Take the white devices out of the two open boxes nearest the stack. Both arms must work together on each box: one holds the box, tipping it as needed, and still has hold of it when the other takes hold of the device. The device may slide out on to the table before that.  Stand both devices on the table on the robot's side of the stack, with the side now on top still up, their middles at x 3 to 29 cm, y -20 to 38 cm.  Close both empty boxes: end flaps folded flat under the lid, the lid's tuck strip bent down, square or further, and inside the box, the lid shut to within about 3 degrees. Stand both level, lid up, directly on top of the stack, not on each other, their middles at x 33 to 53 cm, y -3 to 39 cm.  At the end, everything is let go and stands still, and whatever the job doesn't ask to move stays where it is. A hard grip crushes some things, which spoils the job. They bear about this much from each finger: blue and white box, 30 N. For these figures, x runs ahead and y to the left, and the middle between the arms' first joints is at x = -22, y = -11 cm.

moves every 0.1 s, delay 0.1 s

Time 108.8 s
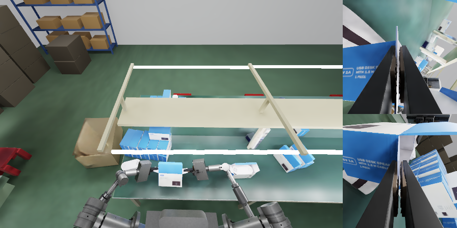C549 R518793358409540505470424557001e626783274 L467796365575556535532423555001e364775262

R503499532529492478500 L506495537530510516500
R502501533530493477500 L506498537531509517500
R501515527527495478500e502492527 L506510529528506516500
R501527521525497479500e499496512 L505522521527504515500
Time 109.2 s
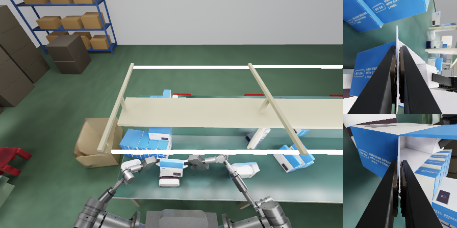C549 R520794371426565518437424519001e631779292 L470795381568553550556418510001e364775271

R500538510514498488500 L503536510515502508500
R500547501504499497500 L501548500503501503500
R500538499 L500538499
R501528499 L500528499
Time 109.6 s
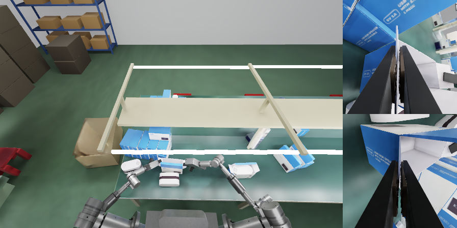C549 R520810375437572528426433505002e631779292 L471811385564550558565424494001e367777268

R500516500 L500516500
R500509499 L500508500
R500503500 L500503500
hold
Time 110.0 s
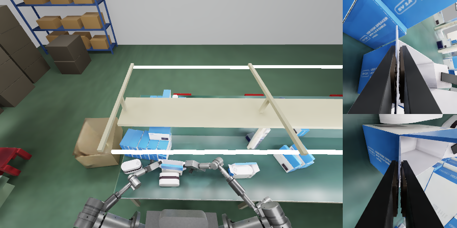C549 R520817375437572528426433505002e631780289 L471817385564550558565424494001e367777267

hold
hold
R500501500500499500519 L500500500500500500529
R500500500500500500519 L500500500500500500529
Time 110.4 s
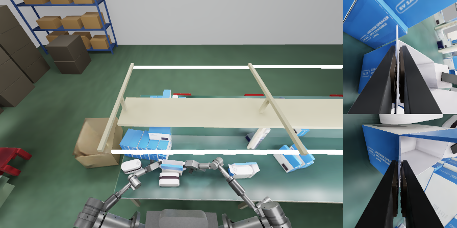C549 R520816375436572528426433504008e631780289 L471817385564550558565424494009e367777267

R500500500499501500506 L500500500500500500513
hold
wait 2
R500500502498500498500 L501497500498503501500
R500500504496499495500 L503494499496506502500
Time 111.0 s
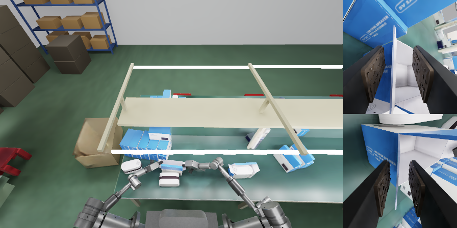C549 R520816375437572528426433504021e630779291 L471817384565551557565424494030e366776270

R499500509492498489500 L505487499492511505500
R499500514488497485500 L508480499488516507500
R496501514489497484500 L515485501484520510500
R493504512491497484500 L521493502481522514500
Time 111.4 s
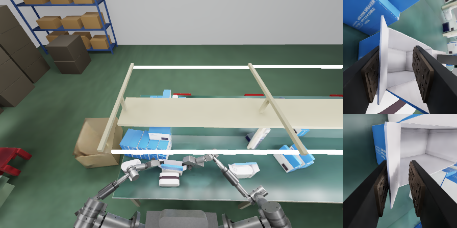C549 R520818378449585514415448510021e622775307 L474813382569564534570429494030e359770290

R493507509493497482500 L520501502487514510500
R494509506495498480500 L520503504496506504500
R496505503497499478500 L513507499498503501500
R498500501498500477500 L509504499
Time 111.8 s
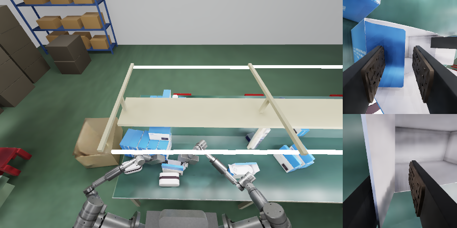C549 R518822381476597502404476512021e607766324 L482814382564576511577436491030e363763314

R499498501499500484500 L504503500
R499498501500499491500
R499499500500499495500e486499498
Re492503496
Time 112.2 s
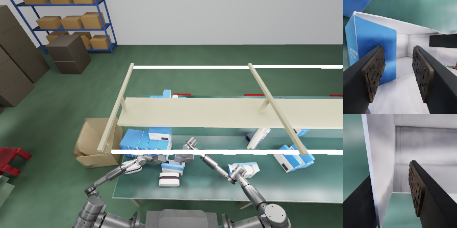C549 R518822381497600500401497512021e595759331 L483815381565576510576436491030e365763315

hold
hold
hold
hold
R500500500500500500495 L493497500501499499540
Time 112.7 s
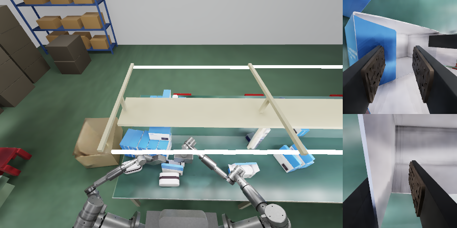C549 R517822381498600500401498512021e593760330 L483815381565576510576436491030e364763315

R500500499500500500495 L487495501501499498540
R500500499500500500492 L473492500501499494529
R500500500500500500493 L460487501501498492508
R500500500500500500495e495505493 L455493489494502489500
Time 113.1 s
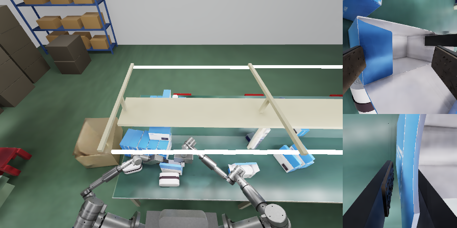C549 R518822381498600500401498512012e593760330 L477811382570571512572431490076e359762310

Re494506491 L455499477489508486500
L469509467488508487500
L484519461490507489500
L496524456491507491500
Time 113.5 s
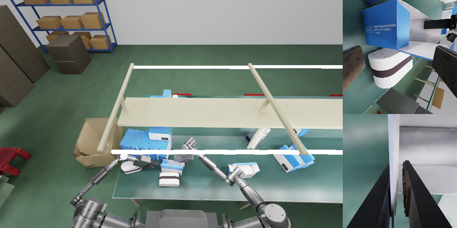C549 R518822381498600500401498512006e592761328 L461812373582557496557418493077e350761299

L502526455492506492500
Re494505492 L504527468494504493500
Re493506492 L504527481495503495500
L504519492497502498500
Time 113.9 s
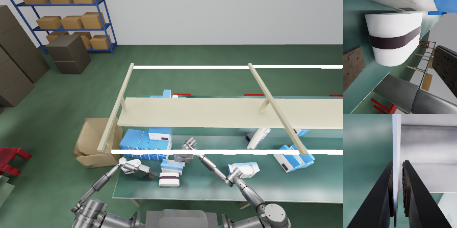C549 R518822381498600500401498512006e591762327 L460824356586547483548412498077e353766291

L504511498498501499500
L502505500
hold
hold
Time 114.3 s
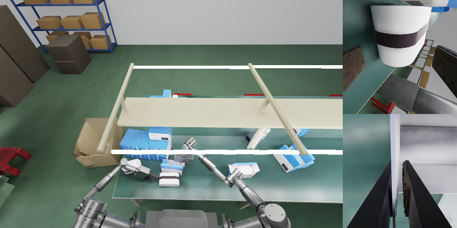C549 R518822381498600500401498512006e590762327 L461829355587545481546411501077e356768292

hold
hold
hold
R500500500500500500495 L503501500
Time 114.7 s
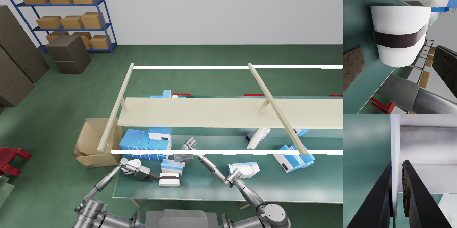C549 R518822381498600500401498512006e590762326 L461829355587545481546411500077e356768292

R500500500500500500495 L506503499
L514508498
L520511498
L520511498
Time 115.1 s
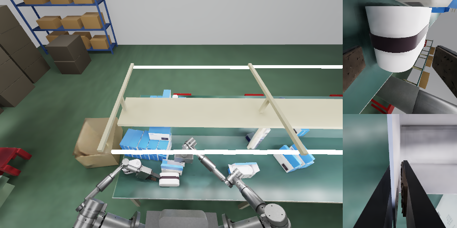C549 R518822381498600500401498512003e590762326 L465830355587545481546411500077e358770292

R500500500500500500507e495504494 L519510498
Re494504493 L515507498
L510505498
L506503499
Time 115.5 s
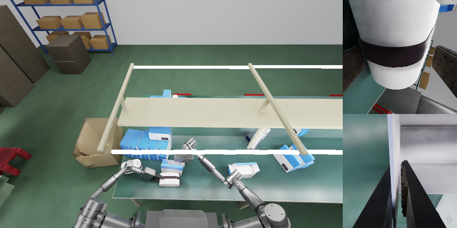C549 R518822381498600500401498512003e589763325 L472834353587545481546411500077e363772293

L504502499
L502501500
hold
hold
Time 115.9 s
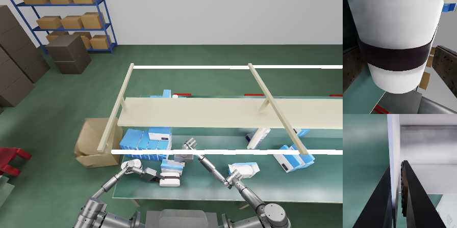C549 R518822381498600500401498512003e588763325 L474835353587545481546411500077e364772293

hold
hold
L500500500500500500495
L500501500500500500495
L500501500500500500492
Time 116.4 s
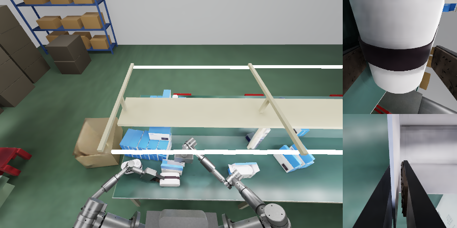C549 R518822381498600500401498512003e588763325 L474835353587545481546411500074e364772293

L501501500500500500492
L501501500500500500492
L500500500500500500492
L500500500500500500495
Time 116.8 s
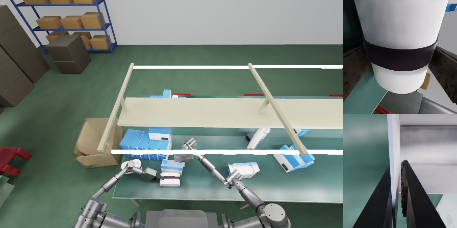C549 R518822381498600500401498512003e588763325 L474836353587545481546411500067e364773294

L500500500500500500495
L500498498504500500490
L500496496508500500490
L499494492515500500490
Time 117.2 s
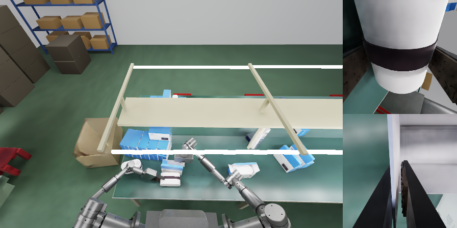C549 R518822381498600500401498512003e588763325 L475835353587546482546411496067e363772291

L500491489522500500490
L499493486524500500490
L499494485525500500490
L498497484525499500490
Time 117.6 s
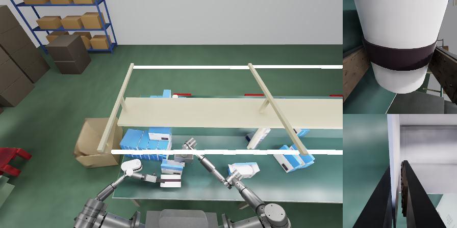C549 R518822381498600500401498512003e588763325 L475831349587548498545417466067e359772278

L499497484526499501490
L499500483525499501490
L499501485525500500490
L499503486525500500490
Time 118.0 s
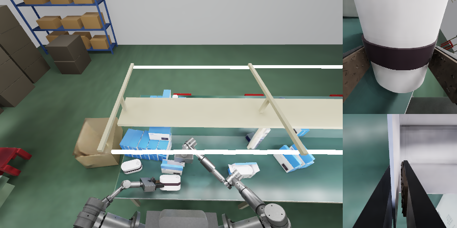C549 R518822381498600500401498512003e588763325 L474830344588544518544438435067e358771258

L500503487524499500490
L499505489524499500490
L499506491525499500490
L500508493525499500490
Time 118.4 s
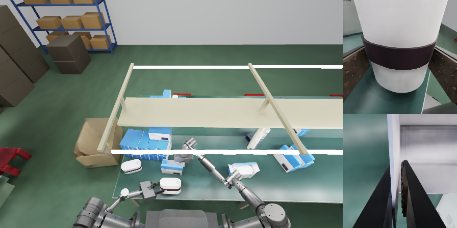C549 R518822381498600500401498512003e588763325 L475831338589533533543469415067e366770241

L501510495524499499490
L501509498518499499490
L501508501512499499490
L500505502506499499490
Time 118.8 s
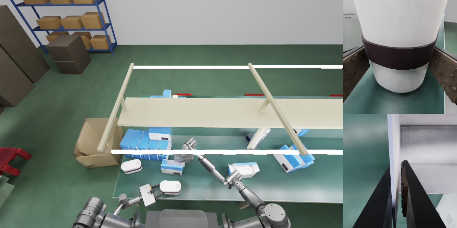C549 R518822381498600500401498512003e588763325 L474836336588520542543498410067e381772231

L500503502
hold
hold
hold
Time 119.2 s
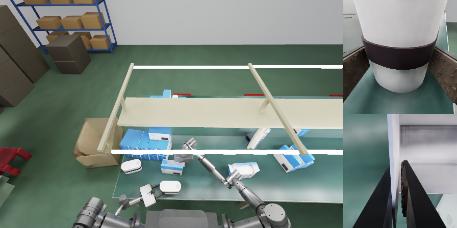C549 R518822381498600500401498512003e588763325 L475837337588518543544500410067e384773231

hold
R500500501500500500522 L500499500500500500514
R500500500500501500522 L500499500500500500512
R500500500500500500507
hold
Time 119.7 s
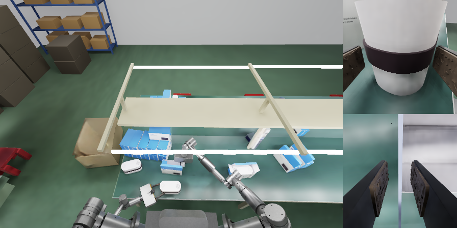C549 R518822381498600500401498512025e589764324 L475836337588517544544500410078e384773231

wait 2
R499500500500500506500 L497499498
R498499500501500512500 L494497496
R498497500502500522500 L487494493
R498494500502499529500 L481491490
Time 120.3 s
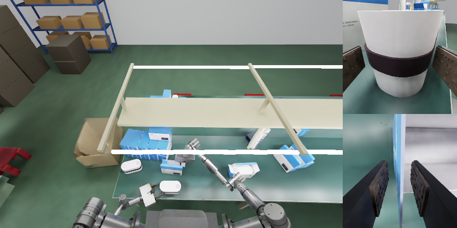C549 R516821381484599502402484511025e593767321 L474834337589516543544500410078e383773231

R503486499501500521500 L479488493497501502500
R507479499500501512500 L478486497495501504500
R494480501501501514500 L481480511488502509500
R483488502502501517500 L484479520482503513500
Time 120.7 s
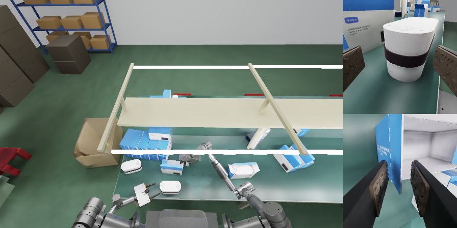C549 R516814381456590504411455510025e604774311 L464829336588524542544495410078e373768229

R490496500500500510500 L492484515490503510500
R492504500500500509500 L492484517490503509500
R493504500501500507500 L493488513491502507500
R492507500500500509500 L491483519490503510500e480498538
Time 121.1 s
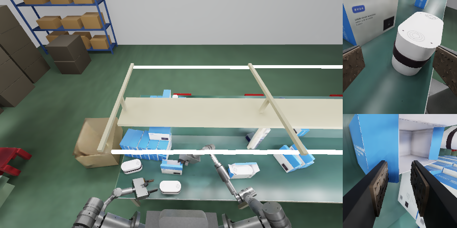C549 R511812382441580507420441509025e605777305 L460822342584544531542482411078e352762244

R491507501501500510500 L489482524481500507500e485502545
R494506500500501508500 L492481528482498504500
R501499498501501504500e512502495 L496487525482493497500
R508493498502502501500e518501497 L499492521483489492500
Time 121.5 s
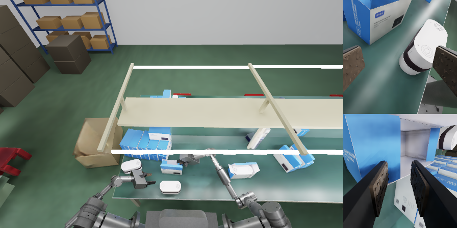C549 R509815382432573508428432508025e606780300 L456815352580557519546463420078e347763260

R520484497504504501500 L500495519481487489500
R527476495506506502500 L501496519482486487500
R524474494511510499500 L502496519482486487500
R520472493516514497500 L501497519482486488500
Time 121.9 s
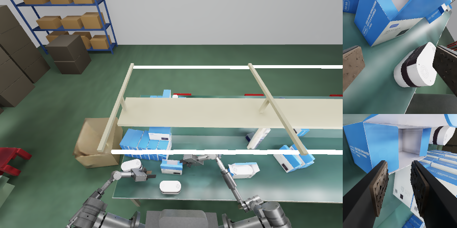C549 R517806380432571519429430508025e613782292 L457814359584550519552435445078e350767265

R510469493522521495500 L501496519482486488500
R500471493526526493500 L501497518481486487500
R488479492515522505500e482508448 L501497519482486487500
R477484492503517520500e480503452 L501497519482486488500
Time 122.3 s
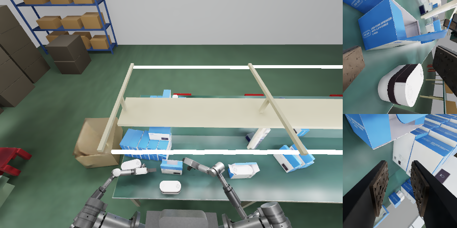C549 R518793378448562559429431510025e613786272 L457813367588541525547414479078e355770266

R473492493494513530500 L501497518482486488500
R469496492490510536500 L501497518482486488500
R469496493489510536500 L501497519482486487500
R471497494489509534500 L501497519482486487500
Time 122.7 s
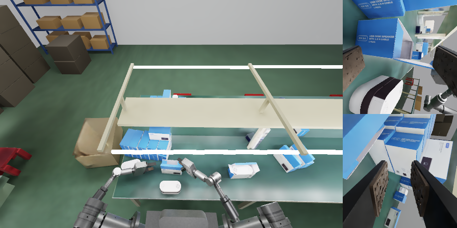C549 R507789376438540568470408527025e606786255 L458812375588534533531406514078e359773266

R479498496492506525500 L501497517482486488500
R487499496495504515500 L500497517484487489500
R494500498498502507500 L500498512489491493500
L500499507493495496500
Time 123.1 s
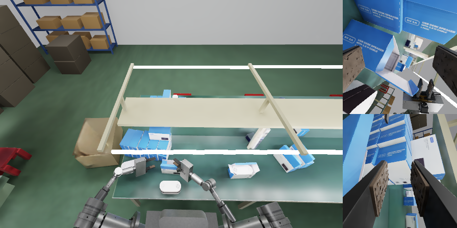C549 R499788375433525570504407537025e603785248 L458810383585530543510410543078e361774266

L500500503497498498500
hold
hold
hold
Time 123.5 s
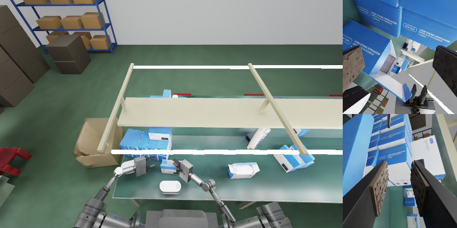C549 R499788374433525570505407537025e603785248 L458810385585529544506412547078e362775267

R500502500
R500505501
R500510501
R500515500500499500500
R500514500
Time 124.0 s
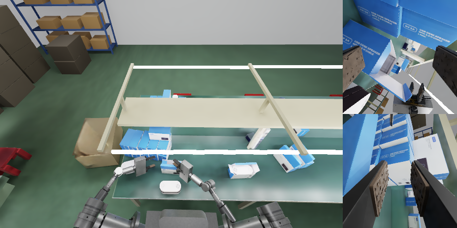C549 R499791375433525570505407538025e604785249 L458810385585529544506412547078e362775267

R500512500
R500509500
R500506500
R500504500
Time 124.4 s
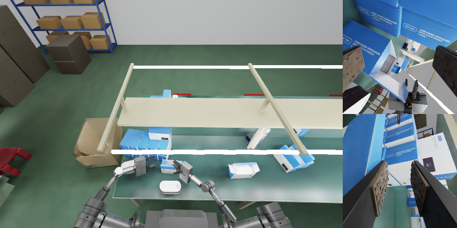C549 R499796375433525570505408538025e608785251 L458810385585529544506412547078e362775267

R500502500
hold
hold
hold
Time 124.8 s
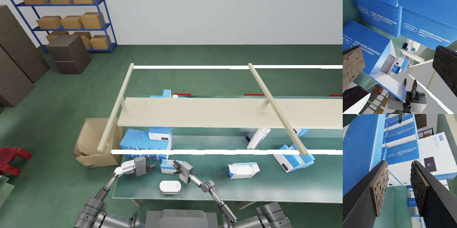C549 R499797375433525570505408538025e608786251 L458810385585529544506412547078e362775267

hold
R500496499 L501501500500500500491
R500491499 L501502500500500500491
R500488491 L502505500500500500482
R498486481 L503507500500500500482
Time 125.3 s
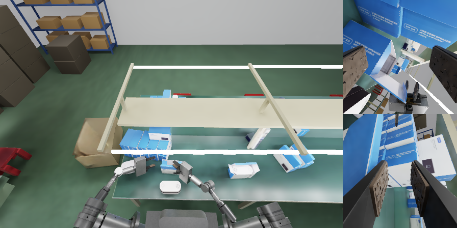C549 R498794373432524569505407537025e607785250 L458811385585530544506412547065e362775267

R498498475 L504508500500499500482
R499511471 L504508500500499500482
R500515492 L503508499500500500482
R502516514 L503508500500500500484
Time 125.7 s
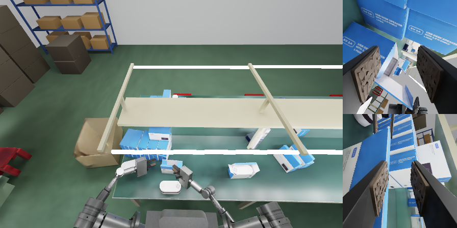C549 R497795364432525569505408538025e607784242 L459814385584530545505412547036e364776266

R502512528497500500500 L504509500500500500492
R502510535495500500500 L504508500
R502514534495500500500e503505539 L504508500
R502520531495500500500e508504539 L504508500
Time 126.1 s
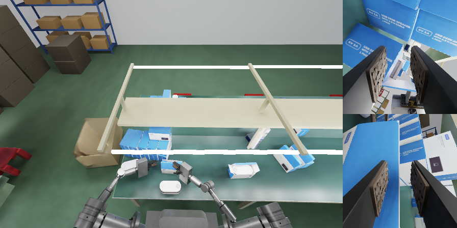C549 R498800375432528568505409542025e608786253 L461818385584530545506412547025e366777266

R502522523496499500500 L504508500
R501524516496500500500 L504508499
R501517511497500500500 L504508500
R500513504 L504508500
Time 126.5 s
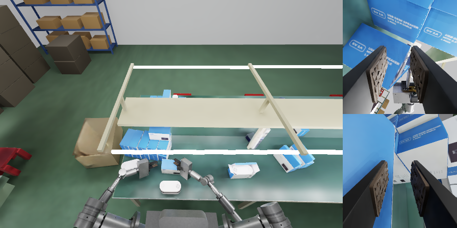C549 R500811385432533566505413549025e611787265 L462821384584530545506412547025e368778267

R500509502 L504508500
R501506502499500500500 L503508500
R500504501 L503508500
R500503500 L504508500
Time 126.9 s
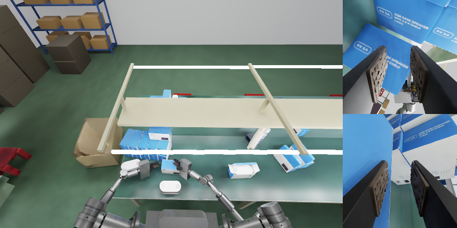C549 R499814386432533565506413550025e612786268 L464825384584530545506412547025e370779267

R500498500 L504508500
R500493500 L504508500
R507488498 L505507500
R514485497501500501500 L506506499
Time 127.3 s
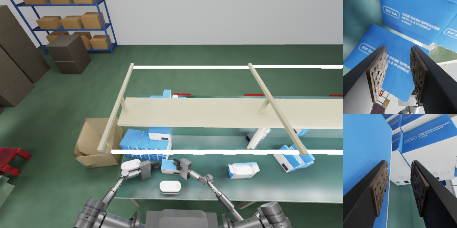C549 R499812385431533565505413550025e614786268 L466829384584530545506412547025e373780267

R531493493504499501500 L506506499
R548503489507498500500 L507506500
R554508490507497500500 L505504500
R553511490506497500500 L503502500
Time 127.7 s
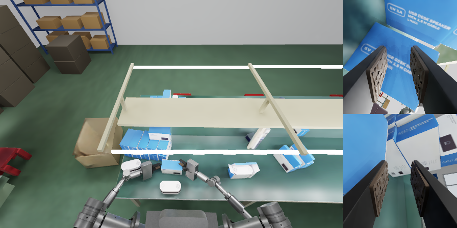C549 R514810381430528566506411545025e632782270 L468831383584530545506412547025e375781268

R534528494504498499500
R513541498
R498540500e496497526
R491537501
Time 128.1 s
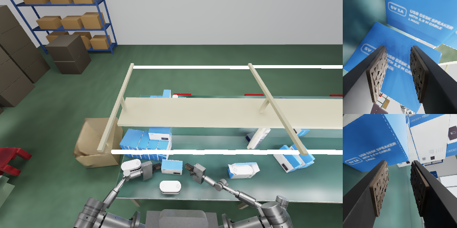C549 R526823379429525565505409540025e653772284 L468831383584530545506412547025e375781268

R490521501
R492508500
R497502500
hold
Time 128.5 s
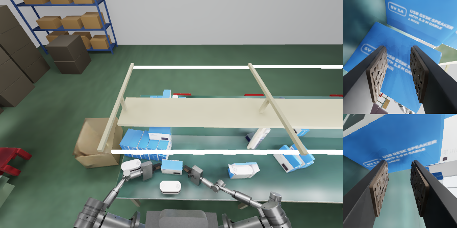C549 R522831378428525565504409540025e649773288 L468831383584530545506412547025e375781268

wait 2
R499500500 L501500500
R498500500 L502500499
R496500500 L504500499
R494500500 L506500499500499500500
R493500500 L507500499
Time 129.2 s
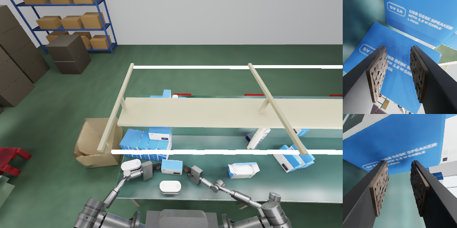C549 R521831379428525565505409541025e648774288 L469831384584529546505412547025e376781268

R493500500 L507500499
R494500500 L507500500
R494500500 L507500499
R495500499 L505500498
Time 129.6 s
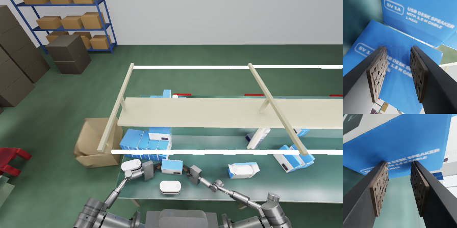C549 R520831380429525566505409540025e646775288 L471831385583529547505412547025e376781268

R496500499 L504500498
R497496499 L504496498
R498492499 L503493498
R497484500 L501484498
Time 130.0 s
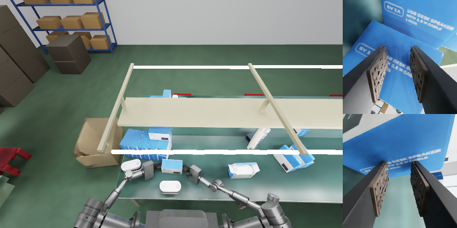C549 R520831380430526566504408540025e645776286 L471831385582530548505412547025e376781267

R495475500 L499475498
R487464499501499501500 L491466498
R480457498 L483459497500499500500
R477454500500499501500 L480456497
